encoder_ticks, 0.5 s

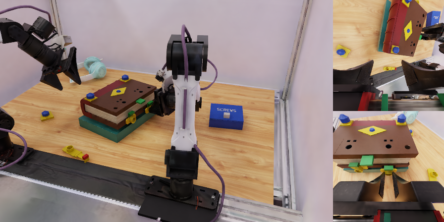R joints 11 98 32 40 -59 -24, 320 -107 72, 29 92 -24, 95 -30 1, 22. L joints -26 56 53 -46 5 -32, 212 160 184, 53 -37 -76, -6 -91 41, 89. Camera -556 -440 623, 81 26 -52, 30 -95 0
2171,3167,2408,2500,1375,1772,22,1750,2689,2651,1520,2110,1686,89

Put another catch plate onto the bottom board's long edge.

2187,3175,2418,2509,1387,1784,0,1750,2689,2651,1520,2110,1686,90
